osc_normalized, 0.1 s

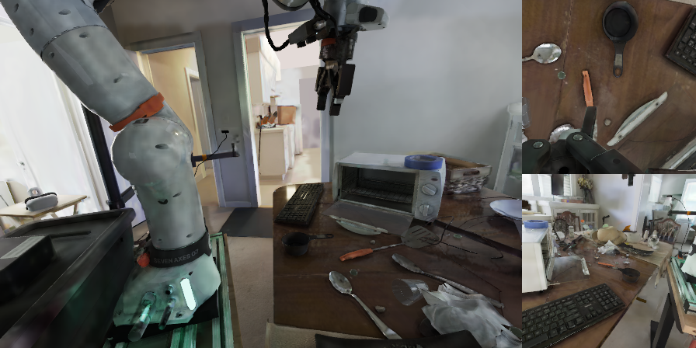R 380 52 420, -11 16 -98, 12 98 15, 83. Camera 101 -444 431, 19 94 -27, 97 -22 -9

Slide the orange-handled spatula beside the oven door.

[0.030, -0.008, -0.090, -0.015, -0.001, 0.008, -0.75]
